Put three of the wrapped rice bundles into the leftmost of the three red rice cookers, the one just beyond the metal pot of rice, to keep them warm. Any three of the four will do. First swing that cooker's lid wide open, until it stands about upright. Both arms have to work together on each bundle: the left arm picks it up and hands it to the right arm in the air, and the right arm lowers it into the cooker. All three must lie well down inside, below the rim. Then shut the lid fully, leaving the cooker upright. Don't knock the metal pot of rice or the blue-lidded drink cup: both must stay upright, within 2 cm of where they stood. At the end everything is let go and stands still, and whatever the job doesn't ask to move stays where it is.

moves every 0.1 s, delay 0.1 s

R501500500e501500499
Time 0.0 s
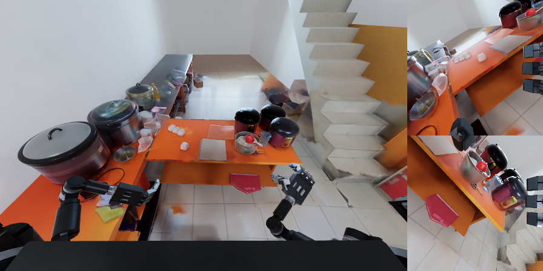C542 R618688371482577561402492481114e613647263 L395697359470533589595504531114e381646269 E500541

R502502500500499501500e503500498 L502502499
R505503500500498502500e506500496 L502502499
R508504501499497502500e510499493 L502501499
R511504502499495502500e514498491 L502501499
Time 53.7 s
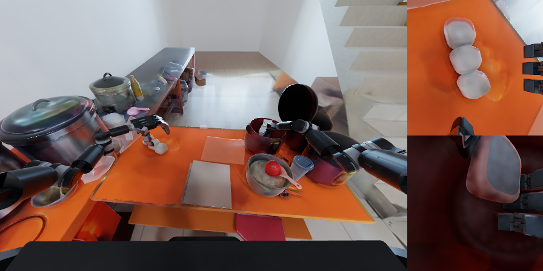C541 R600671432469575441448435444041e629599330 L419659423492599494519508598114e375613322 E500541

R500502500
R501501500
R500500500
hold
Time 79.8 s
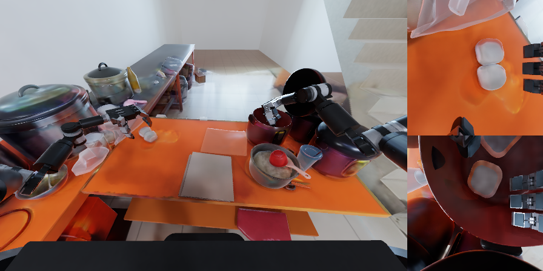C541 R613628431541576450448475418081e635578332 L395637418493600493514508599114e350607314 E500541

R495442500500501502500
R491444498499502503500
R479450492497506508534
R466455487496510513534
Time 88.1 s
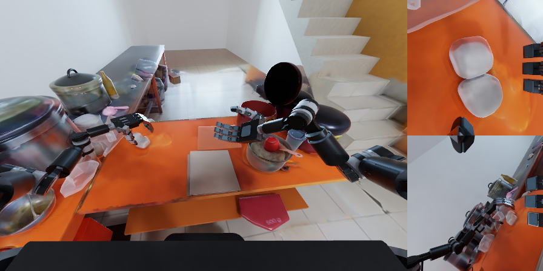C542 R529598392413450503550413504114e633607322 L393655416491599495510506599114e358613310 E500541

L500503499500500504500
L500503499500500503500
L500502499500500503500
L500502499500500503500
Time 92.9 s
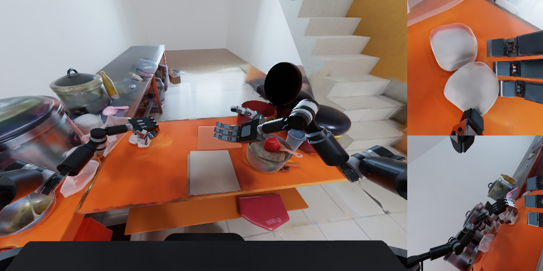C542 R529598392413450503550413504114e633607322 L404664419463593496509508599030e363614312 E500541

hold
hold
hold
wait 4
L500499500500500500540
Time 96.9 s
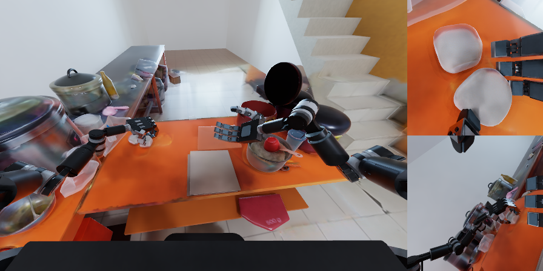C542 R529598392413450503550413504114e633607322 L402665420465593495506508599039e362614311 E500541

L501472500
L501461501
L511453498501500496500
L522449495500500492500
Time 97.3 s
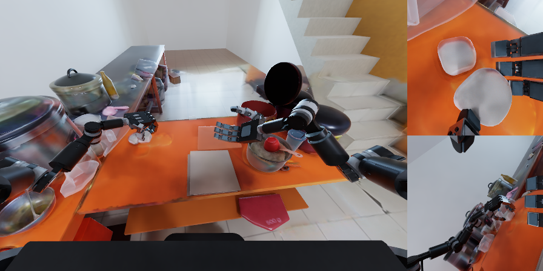C542 R529598392413450503550413504114e633607322 L404651419467594494506508599039e358610312 E500541

L536456490500499487500
L548464487501498484500
L551471486500498483500e507515494
L552473485500499482500e512518495
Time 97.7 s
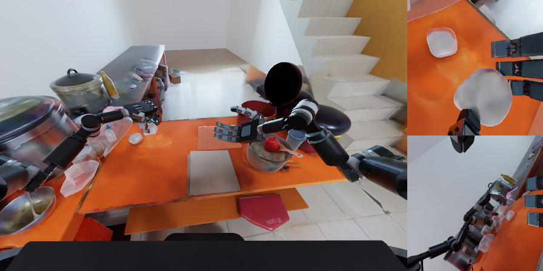C542 R529598392413450503550413504114e633607322 L421632415487599494506507600039e355609311 E500541

L555473484500498481500
L558472484499498480500
L558471484500498480500
L558470484500498480500
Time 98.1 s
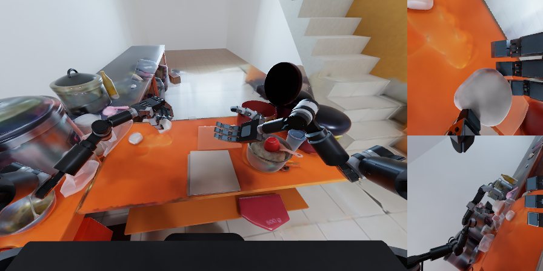C542 R529598392413450503550413504114e633607322 L445620408518598493505506600039e361616309 E500541

L556471485500498481500
L554473485500498482500e533520497
L555472485500498482500e550528491
L558471484500498481500
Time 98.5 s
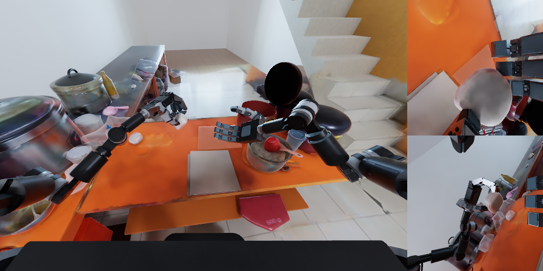C542 R529598392413450503550413504114e633607322 L470607402546589493504506600039e374624307 E500541

L559472484500498481500
L559471483499498480500
L550474485500498482500e526496503
L541478488500499485500e513490511
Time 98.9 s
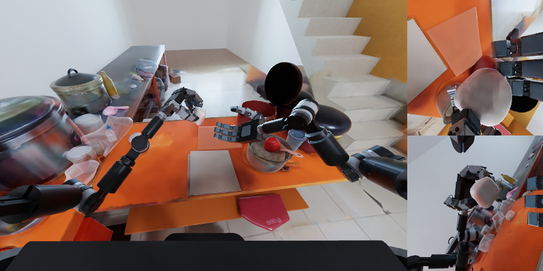C542 R529598392413450503550413504114e633607322 L495594395570572495502504600039e396632303 E500541

L527484493500499490500
L518489496500499494500
L509495497
L502499499e497497504
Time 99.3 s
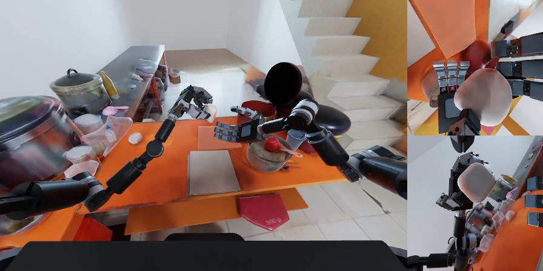C542 R529598392413450503550413504114e633607322 L506589392579562496502505600039e402630305 E500541

Le495497505
hold
B501495505
B502490510
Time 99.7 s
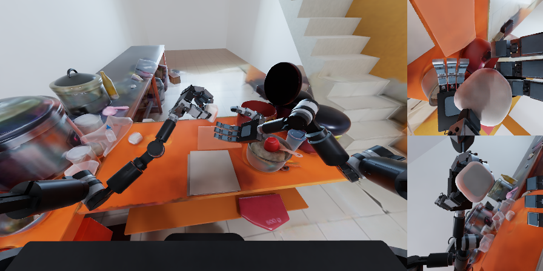C542 R529598392413450503550413504114e633607322 L506588392579561496502505600039e402629305 E500541

B502485514
B503482516
B503481518
B503481518
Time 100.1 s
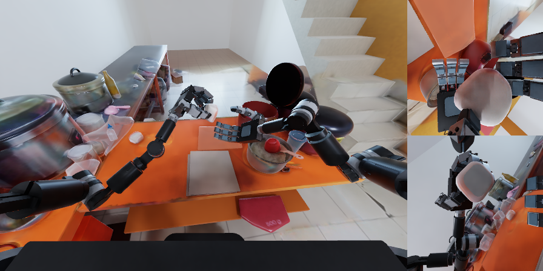C542 R529598393413450504550413504114e633607324 L506588394579561496502505600039e401629308 E500541

B504481518
B504481519
B504481519
B504481519
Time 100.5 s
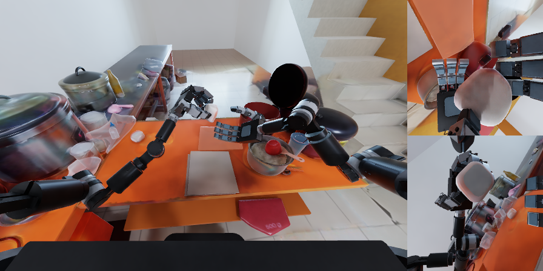C541 R530596393413450503550413504114e634606324 L507587393579561496501505600039e403627307 E500541

B504481519
B504481519
B505481519
B505481519
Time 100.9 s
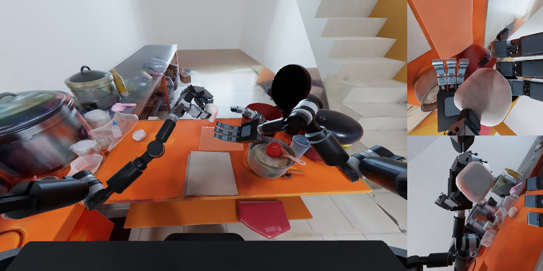C541 R529592392413450505550413503114e631601321 L506582393579561495503505600039e400622309 E500541

B505481519
B505481519
B505481519
B504481519
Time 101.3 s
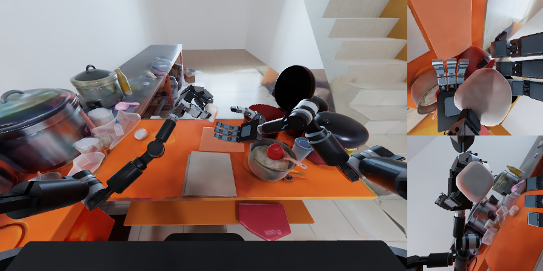C542 R527597388413450502550413505114e632606320 L504587388579561497500505600039e400628301 E500541

B504481519
B504481519
B505481519
B505481519
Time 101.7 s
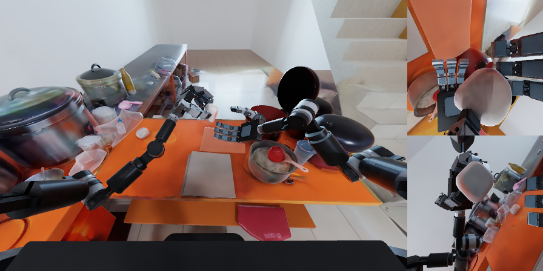C541 R528596392413450503550413504114e631605323 L505587393579561496502505600039e400627307 E500541

B505481519
B505481518
B503486514
B503491509
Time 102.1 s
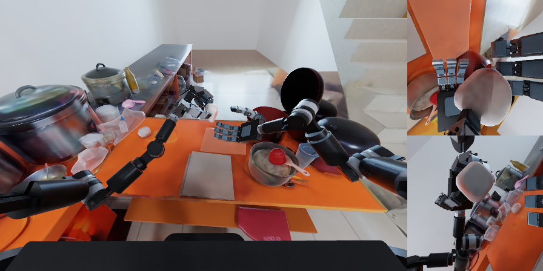C542 R531593391413450504550413504114e634603320 L508584391579561495502505600039e402624306 E500541

B502496506
hold
hold
hold
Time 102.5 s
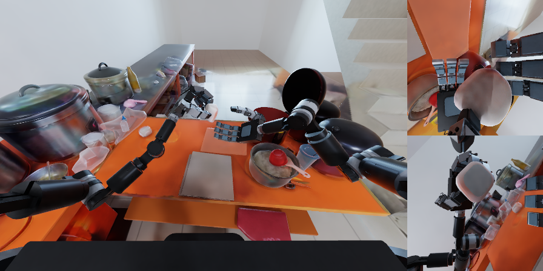C541 R529596395413450504550413503114e632605324 L506586395579561495503505600039e400627310 E500541

hold
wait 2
R495497499
R489495499
R482491500
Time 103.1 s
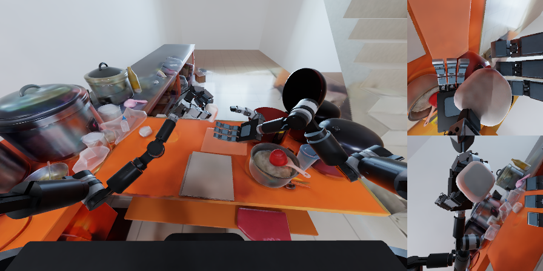C541 R528595394413450504550413503114e630605324 L506586395579561495503505600039e400627310 E500541

R477488500
R475486499
R474486499
R478488500e472500505
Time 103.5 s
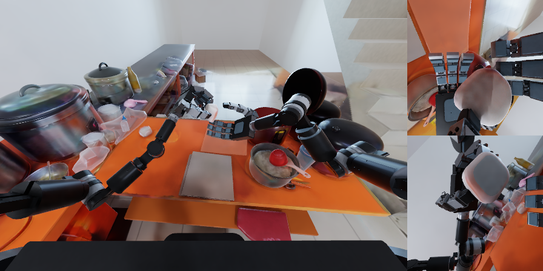C541 R518590394413450504550413503114e620604328 L506586395579561495503505600039e400627310 E500541

R483490500e475501503
R489494500
R492496500
R495500503501500500478
